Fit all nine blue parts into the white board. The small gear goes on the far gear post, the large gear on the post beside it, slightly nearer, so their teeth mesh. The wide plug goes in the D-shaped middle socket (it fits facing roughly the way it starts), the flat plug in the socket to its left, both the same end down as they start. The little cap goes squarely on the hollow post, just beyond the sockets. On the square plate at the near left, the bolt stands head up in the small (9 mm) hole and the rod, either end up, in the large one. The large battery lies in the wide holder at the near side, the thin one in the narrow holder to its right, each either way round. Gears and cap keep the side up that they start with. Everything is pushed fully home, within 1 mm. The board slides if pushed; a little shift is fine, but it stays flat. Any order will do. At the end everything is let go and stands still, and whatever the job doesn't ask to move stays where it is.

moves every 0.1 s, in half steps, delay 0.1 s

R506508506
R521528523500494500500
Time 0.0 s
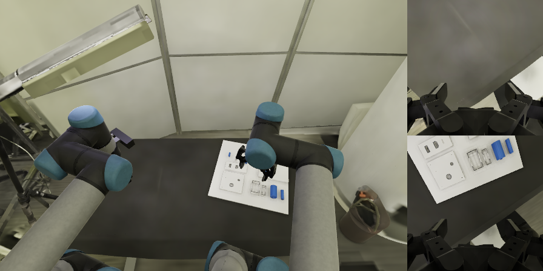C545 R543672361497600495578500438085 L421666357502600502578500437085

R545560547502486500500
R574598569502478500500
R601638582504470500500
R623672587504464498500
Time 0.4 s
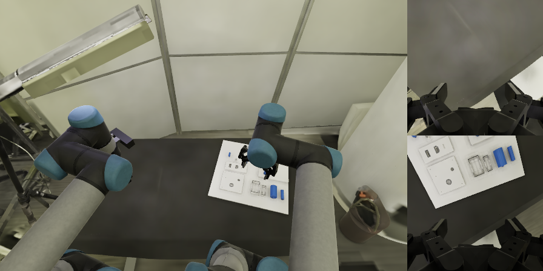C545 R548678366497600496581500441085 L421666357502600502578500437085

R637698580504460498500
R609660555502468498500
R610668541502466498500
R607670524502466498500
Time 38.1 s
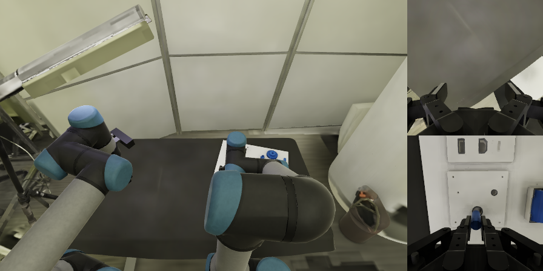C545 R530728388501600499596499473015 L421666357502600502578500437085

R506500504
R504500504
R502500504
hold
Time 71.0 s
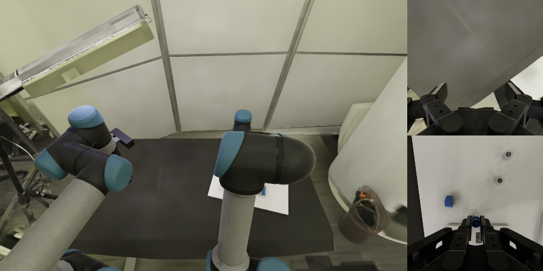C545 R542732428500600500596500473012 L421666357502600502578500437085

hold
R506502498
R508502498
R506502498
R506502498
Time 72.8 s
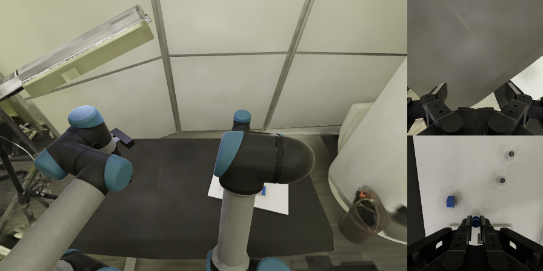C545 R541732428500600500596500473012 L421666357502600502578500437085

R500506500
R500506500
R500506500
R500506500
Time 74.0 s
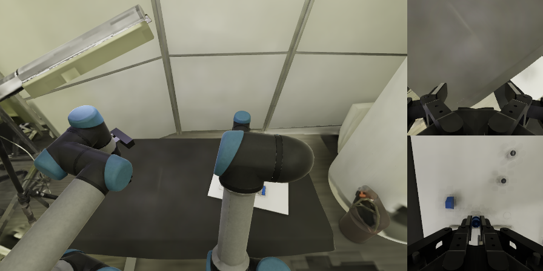C545 R541734428500600500596500473012 L421666357502600502578500437085

R500504500
R500504500
R500506500
R500506500
R500504498
hold
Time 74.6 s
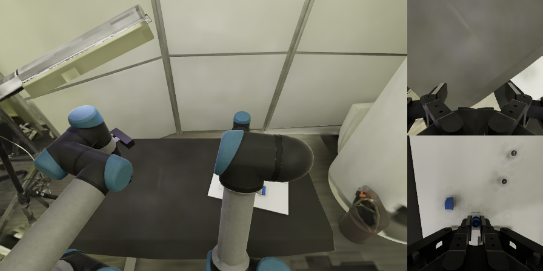C545 R541735428500600500596500473012 L421666357502600502578500437085

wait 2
R500502498
R500504498
R500504498
R500504498
R500504498498500500514
R500504498498500500509
R500504498498500500509
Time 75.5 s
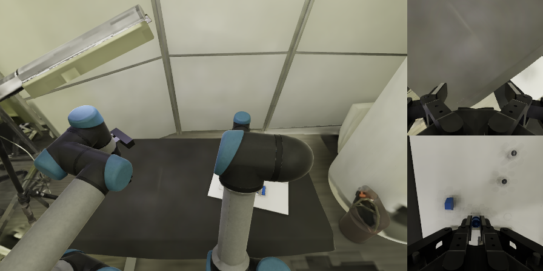C545 R541735428500600500596500473012 L421666357502600502578500437085

R500504498498500500509
R500504498498500500506
hold
R500496500
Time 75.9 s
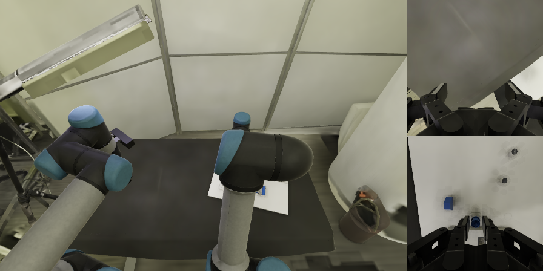C545 R541736428500600500596499473021 L421666357502600502578500437085

R500492502
R500482502
R500474504
R500464504
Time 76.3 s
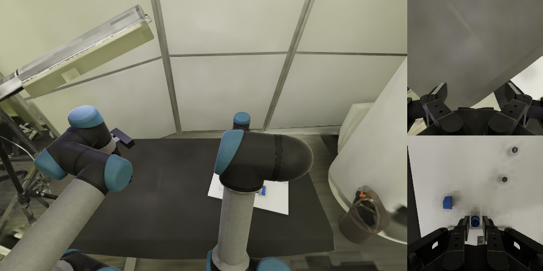C545 R541736427500600499596499473021 L421666357502600502578500437085

R500456504
R495452510
R491450513
R491458513
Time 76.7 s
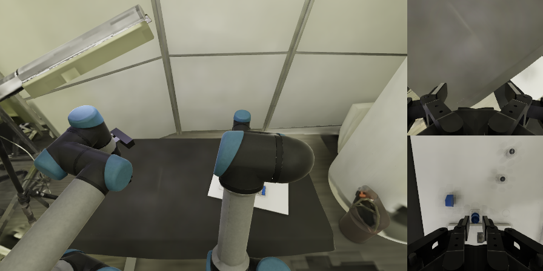C545 R541732427500600498596499473021 L421666357502600502578500437085

R493466512
R495476510
R498482508
R498486506
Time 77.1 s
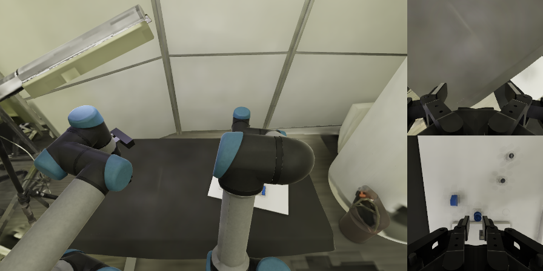C545 R541729428500600498596499473021 L421666357502600502578500437085

R498490504
R500496502
hold
hold
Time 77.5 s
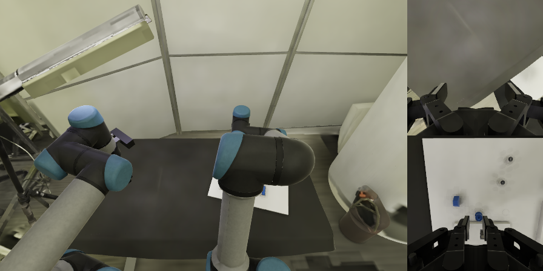C545 R540727429501600499596499473021 L421666357502600502578500437085

R500504498
R500504498
R500504498
R500504498
R500504498
R500504498
hold
R485510517
R457524550
R442532565
R448526559
R461520542
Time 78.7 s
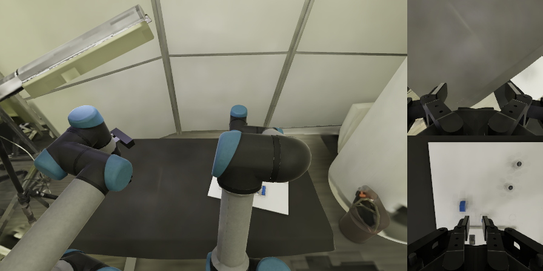C545 R537729433501600500596499473021 L421666357502600502578500437085

R476512525
R487506513
R494502508
R496500504
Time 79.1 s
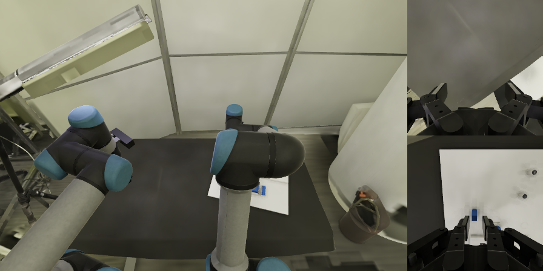C545 R533731437501600500596499473021 L421666357502600502578500437085

R498500504
hold
hold
hold
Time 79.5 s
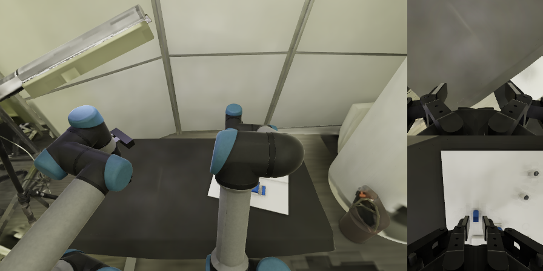C545 R533731437501600499596499473021 L421666357502600502578500437085

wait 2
R500506498
R500512498
R500518498
R500524498500502500500
R500522498
R500520498
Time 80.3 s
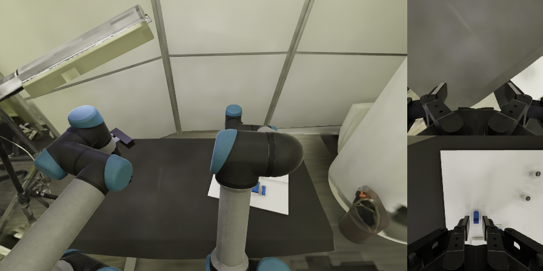C545 R533733438501600499596499473021 L421666357502600502578500437085

R500518498
R500518498
R500516498
R500514498
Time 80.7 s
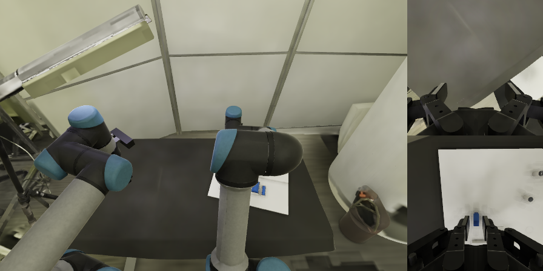C545 R533735438501600499596499472021 L421666357502600502578500437085

R500512496
R500510496
R500508496
R500506498
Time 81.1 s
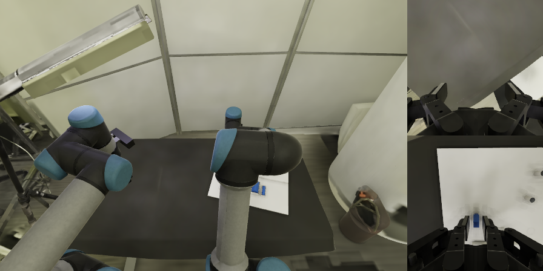C545 R533736438501600499596499472021 L421666357502600502578500437085

R500506498
R500504498500500500479
R500504498500500500479
R500502498500500500479
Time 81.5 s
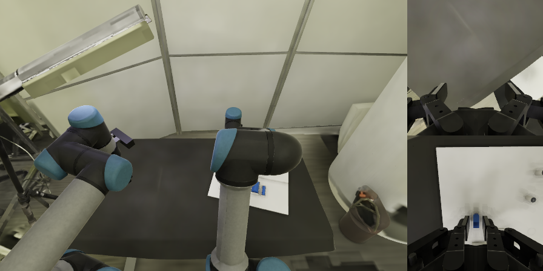C545 R533737437501600499596499472021 L421666357502600502578500437085

hold
R500500500500500500489
R500500500500500500491
R500498500500500500491
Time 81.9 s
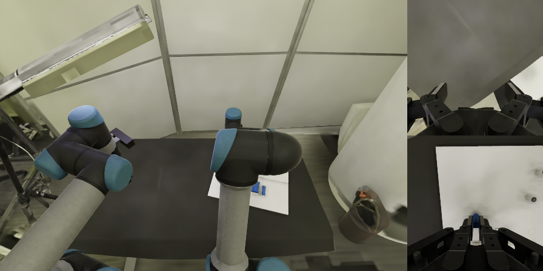C545 R533737437501600500596499472009 L421666357502600502578500437085

R500498500500500500491
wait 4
R500496500
R500494500
R500484500
R500476500
R500468494
R500464492
R500468494
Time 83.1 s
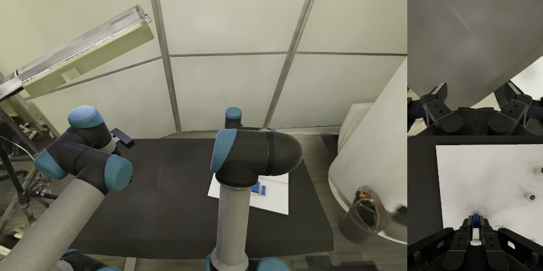C545 R533735437500600499596499472009 L421666357502600502578500437085

R500476496
R500484498
R500488500
R500492500
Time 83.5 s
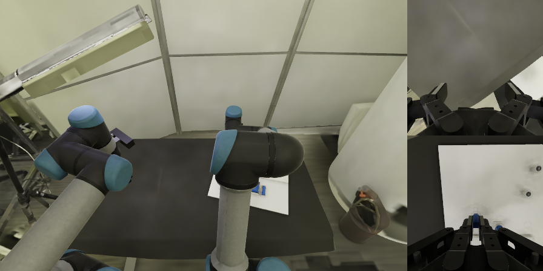C545 R533733436500600499596499472009 L421666357502600502578500437085

R500492500
R500496500
hold
hold
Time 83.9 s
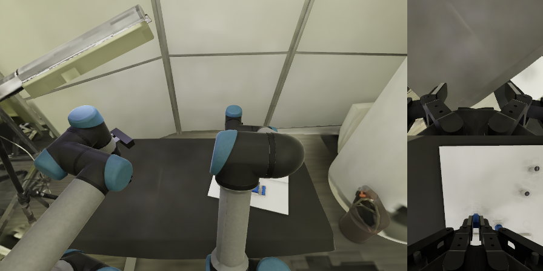C545 R533732436501600499596499472009 L421666357502600502578500437085

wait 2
R499502480
R498502434
R495502387
R495502376
R496502400
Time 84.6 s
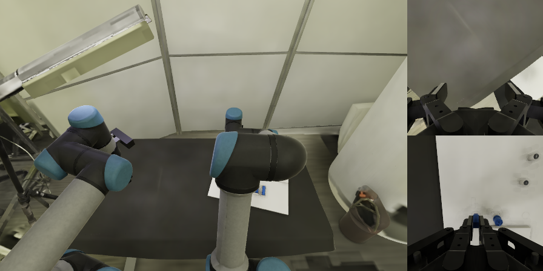C545 R532732429500600499596499472009 L421666357502600502578500437085

R498502434
R500502464
R501500484
R500500494
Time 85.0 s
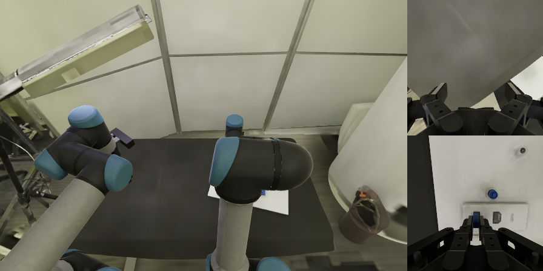C545 R532732419500600499596499472009 L421666357502600502578500437085

hold
R500500506
R500500508
R500500508
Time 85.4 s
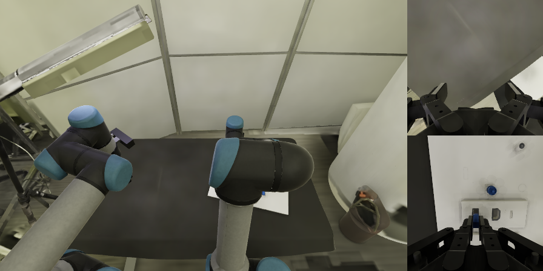C545 R532732418501600500596499472009 L421666357502600502578500437085

R500500506
R500502504
hold
hold
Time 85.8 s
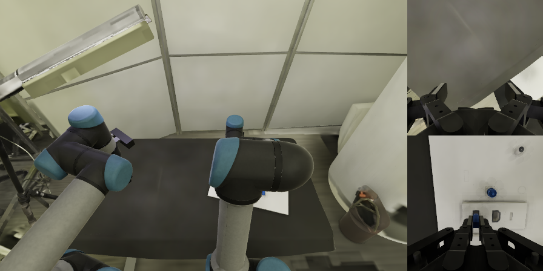C545 R532732419501600500596499472009 L421666357502600502578500437085

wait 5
R500502498
R500504498
R500506498
R500506498
R500508498
R500508498
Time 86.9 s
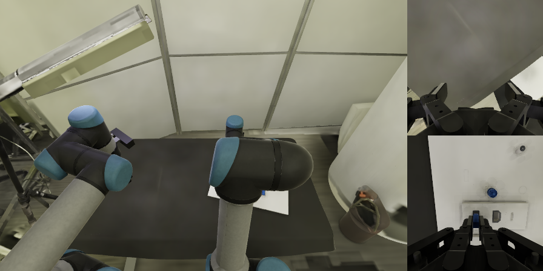C545 R532733419501600499596499472009 L421666357502600502578500437085

R500508500
R500508500
R500506500
R500506500
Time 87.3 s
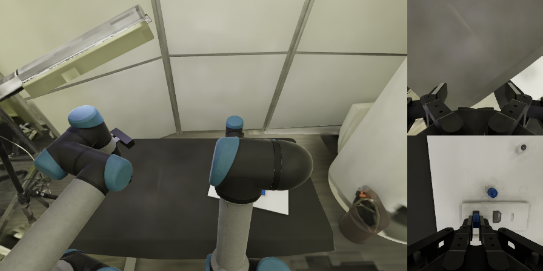C545 R532733419501600499596499472009 L421666357502600502578500437085

R500506500
R500504500
R500504500
hold
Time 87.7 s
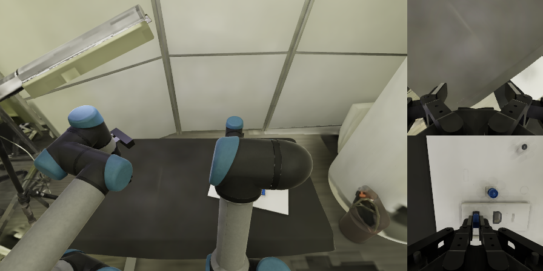C545 R532734419501600500596499472009 L421666357502600502578500437085

R500502500
R500502500
R500502500
R500502500
R500504500
R500504500
R500504500
R500504500
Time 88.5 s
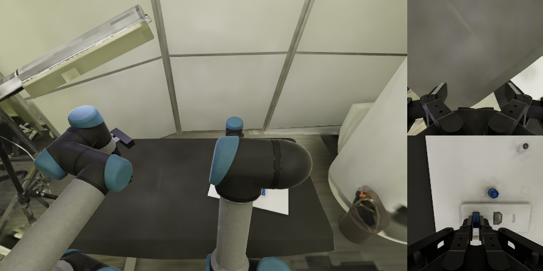C545 R532735419501600500596499472009 L421666357502600502578500437085

R500504500
hold
hold
hold
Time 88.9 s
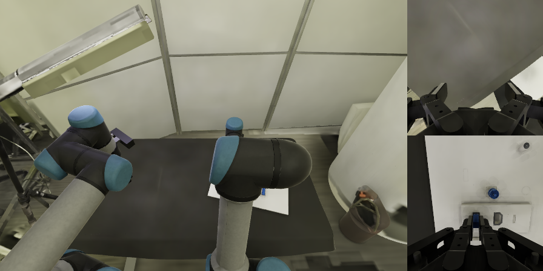C545 R532736419501600500596499472009 L421666357502600502578500437085

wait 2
R500502500
hold
R500506500
R500508500
R500508500
R500506500
R500506500
R500504500
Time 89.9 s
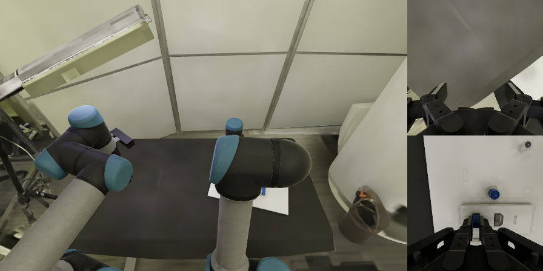C545 R532737419501600500596499472009 L421666357502600502578500437085

R500504500500498500514
R500502500500498500509
R500500500500498500509
R500500500500500500509
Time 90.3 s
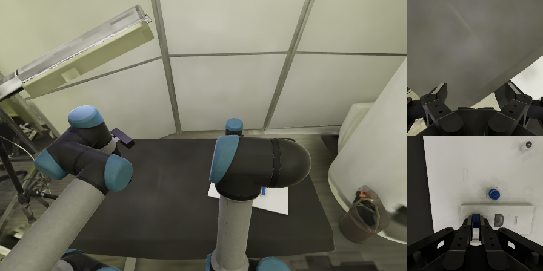C545 R532737419501600500596499473011 L421666357502600502578500437085

hold
hold
hold
hold
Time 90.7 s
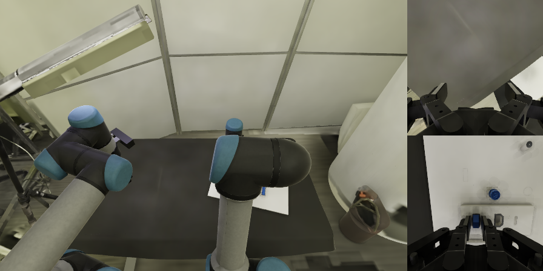C545 R532737419501600500596499473018 L421666357502600502578500437085

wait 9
R500496500
R500494500
R500484500
R500476500
R502464502
R504456504
R504456504
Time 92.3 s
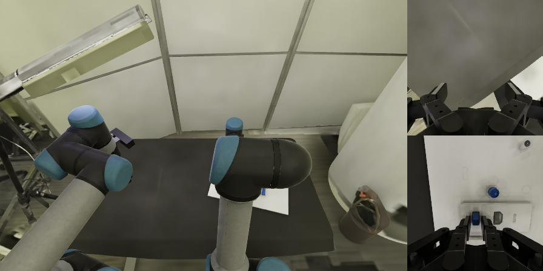C545 R532735418500600499596499472018 L421666357502600502578500437085

R512454505502500500507
R518456505502500500507
R520462505502500500507
R516472505502500500507
